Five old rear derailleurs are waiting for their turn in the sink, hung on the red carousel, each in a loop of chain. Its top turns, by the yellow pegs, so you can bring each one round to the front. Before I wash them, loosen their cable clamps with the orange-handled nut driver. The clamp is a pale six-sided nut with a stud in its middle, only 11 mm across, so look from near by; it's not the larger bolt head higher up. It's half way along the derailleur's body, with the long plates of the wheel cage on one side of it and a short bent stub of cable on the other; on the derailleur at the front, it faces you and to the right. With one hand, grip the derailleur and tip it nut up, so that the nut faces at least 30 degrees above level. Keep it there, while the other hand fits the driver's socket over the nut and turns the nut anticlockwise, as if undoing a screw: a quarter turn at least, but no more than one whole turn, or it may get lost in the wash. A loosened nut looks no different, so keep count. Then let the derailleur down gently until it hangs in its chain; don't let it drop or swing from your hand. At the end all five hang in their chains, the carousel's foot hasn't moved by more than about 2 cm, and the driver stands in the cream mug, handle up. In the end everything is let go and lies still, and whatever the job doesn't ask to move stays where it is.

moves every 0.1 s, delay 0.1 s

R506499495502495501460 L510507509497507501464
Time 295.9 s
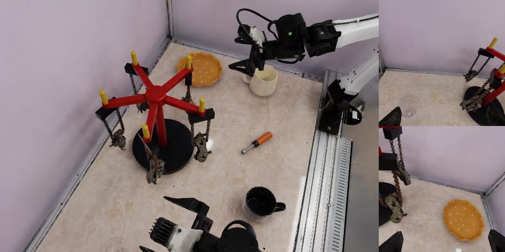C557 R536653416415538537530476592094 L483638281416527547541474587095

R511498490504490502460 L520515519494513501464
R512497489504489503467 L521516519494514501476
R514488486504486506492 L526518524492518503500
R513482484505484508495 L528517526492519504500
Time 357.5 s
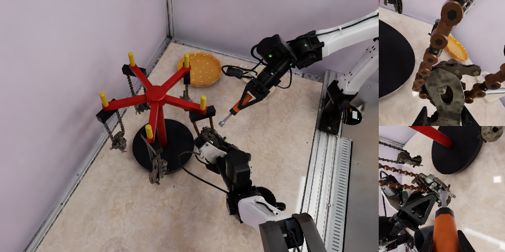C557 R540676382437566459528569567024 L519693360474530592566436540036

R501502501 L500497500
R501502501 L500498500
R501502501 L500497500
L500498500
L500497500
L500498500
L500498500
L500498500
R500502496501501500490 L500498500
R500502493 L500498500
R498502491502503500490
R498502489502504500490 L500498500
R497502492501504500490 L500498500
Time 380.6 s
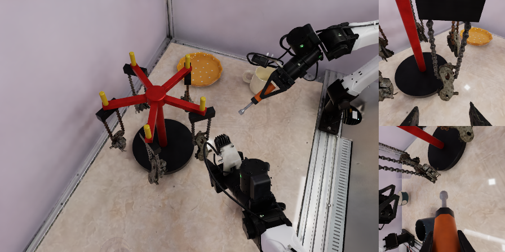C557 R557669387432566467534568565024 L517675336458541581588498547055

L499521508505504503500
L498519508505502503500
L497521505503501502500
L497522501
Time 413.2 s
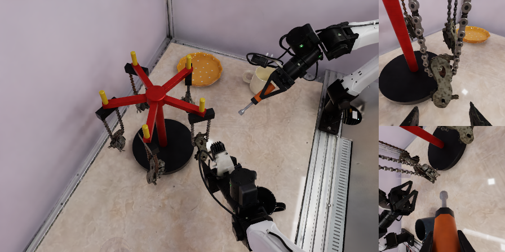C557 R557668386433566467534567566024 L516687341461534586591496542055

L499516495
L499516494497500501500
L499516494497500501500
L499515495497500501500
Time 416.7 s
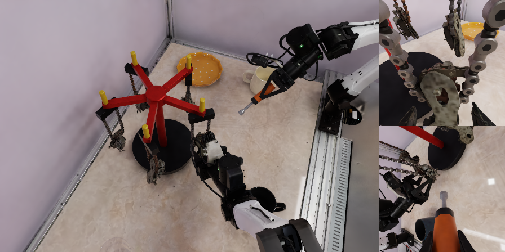C557 R557668386433566467534567566024 L510695354460536585590498543060

L500501500
hold
hold
hold
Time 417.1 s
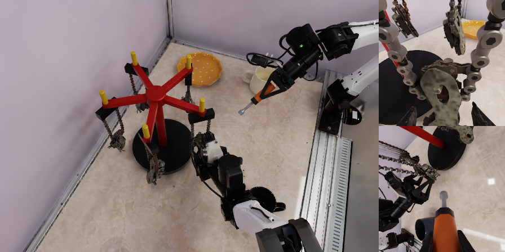C557 R557668386433566467534567566024 L510696354461537584590499543060

L500499500501500500460
L500499500501500500460
L500499500501500500460
L501500500501500500465
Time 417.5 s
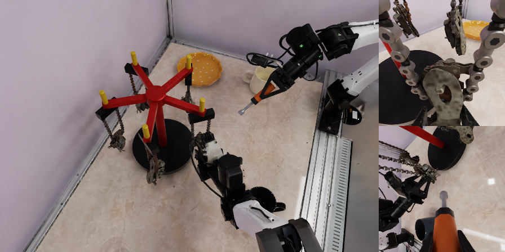C557 R557668386433566467534567566024 L510696354460537584590498543036

L501500500501500500465
L501500500501500500465
R496502496 L504498502503500494490
R491505493 L508497503506500488490
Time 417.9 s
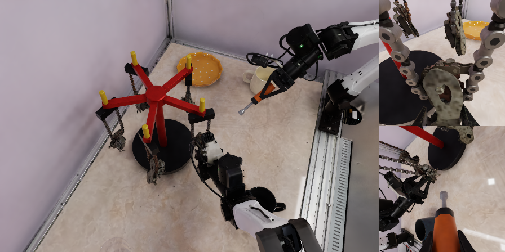C557 R557668386433566467534567566024 L510696354460536584590498544036

R486507490 L511496505508500483490
R483506487 L514495506509501480490
R482502486499500503490 L515494507510501479490
R481500486499500504490 L516493507511501478490
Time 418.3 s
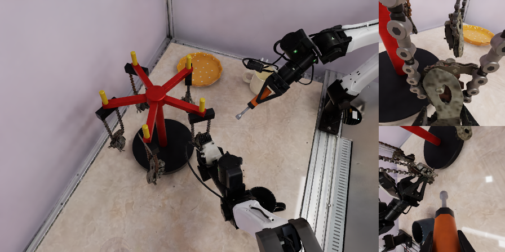C557 R554673385435569468536565566024 L511696355464536586588483545036

R480499487499500504490 L517493507511501478490
R479498486499500505490 L517492508511502478490
R480497487499500505490 L518492508511502479490
R481493487498500506490 L519491508511503481490
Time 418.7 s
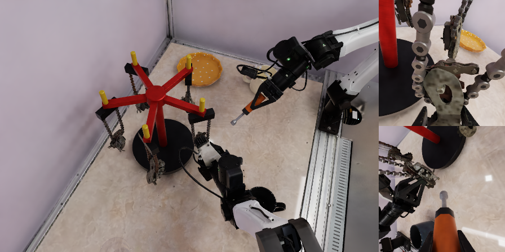C557 R550676382436570468537565567024 L513695355469535588582463544036

R483491489498500506490 L518492508510503483490
R486488491498500506490 L516493507508503488490
R487488491499500506490 L516493506507503489490
R487488490499500506490 L516493506507503490490
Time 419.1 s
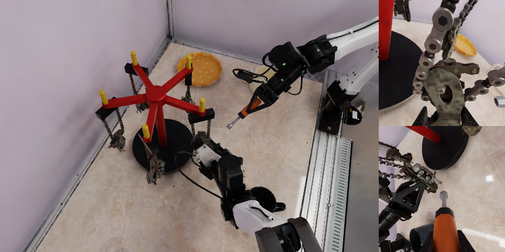C557 R547678380436570468537565566024 L514695356473533590575448542036

R485488489499500505490 L517493506507503489490
R485489490499500505490 L518493506507504489490
R486486491498500505490 L517494506506504491490
R488484493498499506490 L515495505505504494490
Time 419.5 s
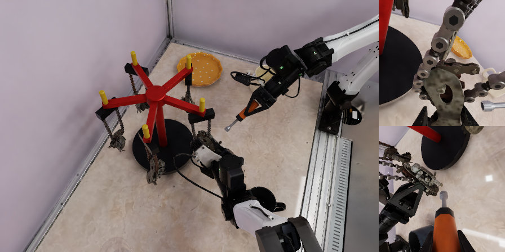C557 R546680378436570468538564567024 L515694357475532591569440540036

R490483493498499506490 L514495504504504497490
R491483494498499506490 L513495503503504498490
R492483494498499506490 L513495503502504499490
R492483494499499506490 L513495503502504499490
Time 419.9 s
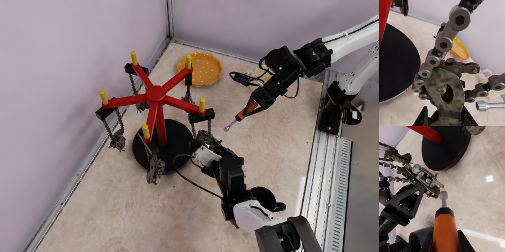C557 R545680378436570468537565566024 L516694358476531592567437539035

R493485494499499505490 L512496503502504499490
R495490496499500504490 L509496502501503500490
R498496498 L505497500
L502498499
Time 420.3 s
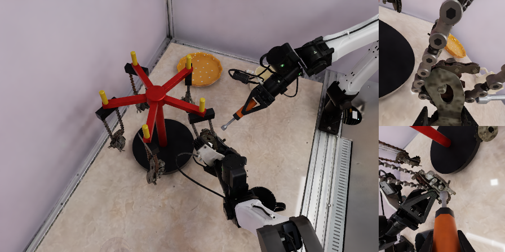C557 R543676377433566467533567566024 L518693358479530593568436536035

R501502500 L501498499
R501503501 L501498499
R501503501 L501498499
R501503501 L501498499
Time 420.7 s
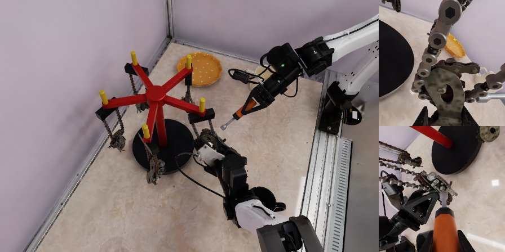C557 R542675376432565467533568566024 L519693358479530593568436536035

R502503501 L501498499
R502503501
R502503501
R502503500
R502503500
R502503500
R502503500
R502503500
R501502500
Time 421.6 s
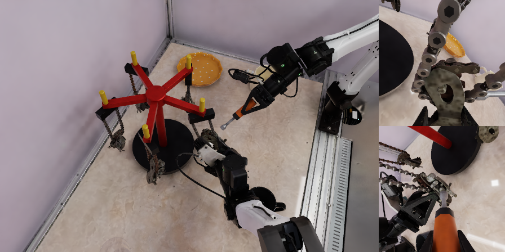C557 R543676377432566467533568566024 L519693358479530593568436536035

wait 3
R498501500499498499490
R495502499497497499490
R492503498496496499490
R492503498496496500490
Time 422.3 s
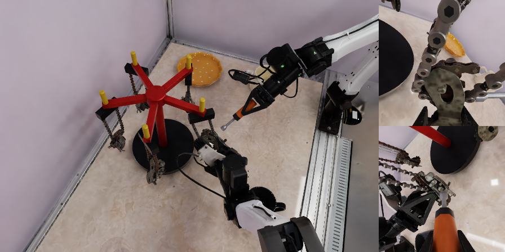C557 R543677376433566466534568566024 L519693358479530593568436536035

R491502497497497500490
R491498496498497502490
R492498496498497501490
R492498497498498501490
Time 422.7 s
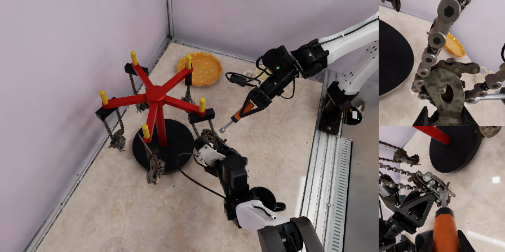C557 R541679376434566464534568565024 L519693358479530593568436536035

R493496498
R494494499499498502490
R494493500499498502490
R494494499
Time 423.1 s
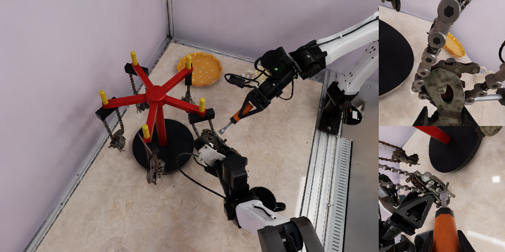C557 R541679376435567464534568565024 L519693358479530593568436536035

R495493499
R495493499
R496492500
R497494500
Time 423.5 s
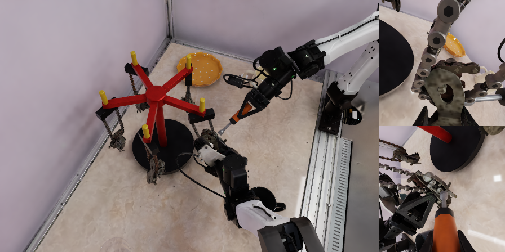C557 R540679375435566462533569564024 L519693358479530593568436536035

R499498500
hold
hold
hold
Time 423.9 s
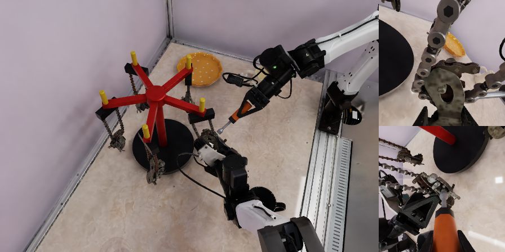C557 R539678375434565462531570565024 L519693358479530593568436536035

hold
R499502500499502499490
R498504500
R497504499493507495490
R496505499488512492490
R496504499483516490490
R496502499481518489490
R496501499479520488490
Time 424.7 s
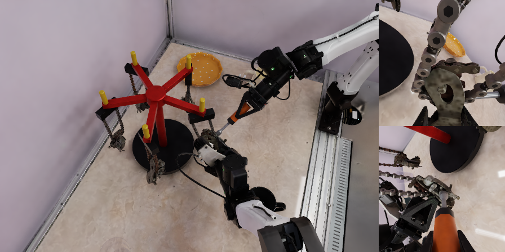C557 R538679375435566461540573556024 L519693358479530593568436536035

R497503499479520487490
R497504499478521486490
R497504499478521486490
R498504499484516489490
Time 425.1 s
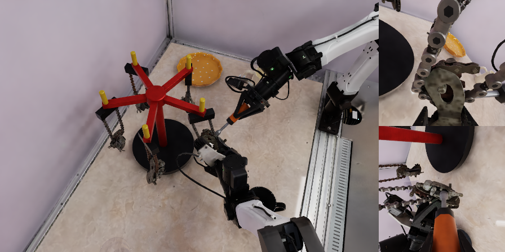C557 R538679375436565460556576533024 L519693358479530593568436536035

R499504499490511492490
R499504500495507495490
R500503500497505497490
R500503500498504497490
